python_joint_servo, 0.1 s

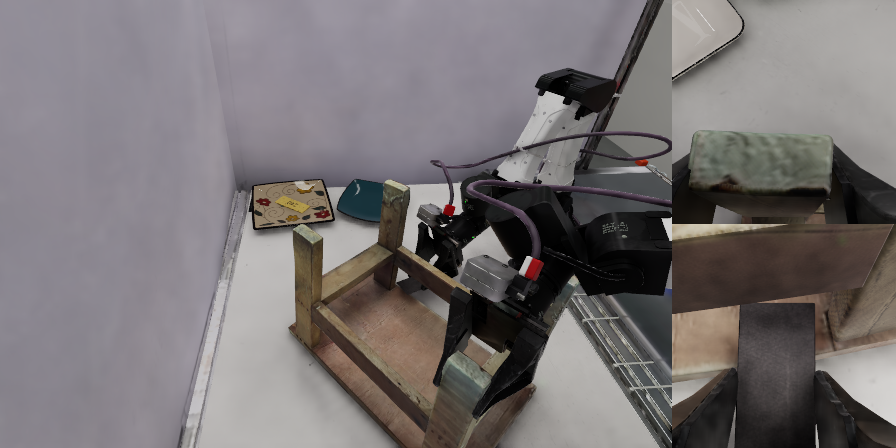R joints 29 99 34 42 1 1, 379 -94 55, 81 44 -38, 47 -88 -1, 37. L joints -26 95 78 -22 -60 -34, 432 247 229, 73 61 -32, 63 -77 -2, 48. Camera 583 472 644, -5 -79 -61, -100 6 0
right.servo_j([0.512, 1.723, 0.599, 0.729, 0.023, 0.023])
right.gripper.move(0.037)
left.servo_j([-0.456, 1.658, 1.363, -0.393, -1.052, -0.586])
left.gripper.move(0.048)

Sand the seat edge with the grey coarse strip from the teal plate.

right.servo_j([0.427, 1.412, 0.491, 0.540, -0.111, -0.027])
right.gripper.move(0.000)
left.gripper.move(0.005)
